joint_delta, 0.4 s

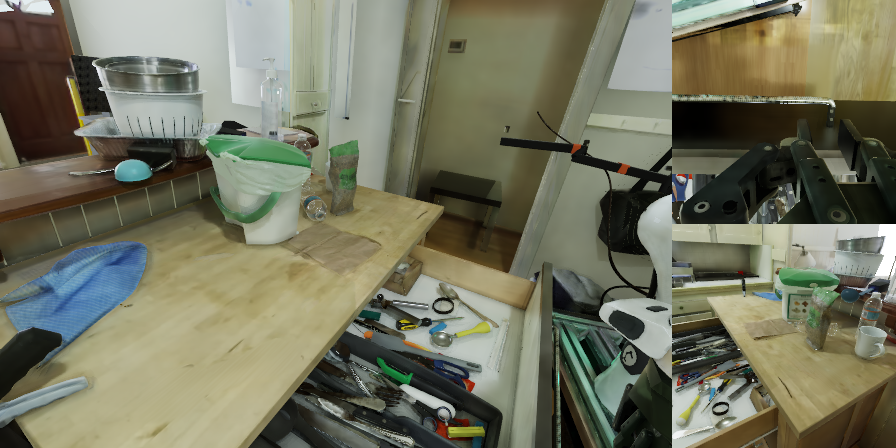R joints 38 -31 20 -171 14 143 58, 187 252 16, 3 2 -100, 25 97 3, 28. Camera 465 538 423, 22 -87 -45, -96 -27 6

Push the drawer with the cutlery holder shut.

R411834521500214804742499
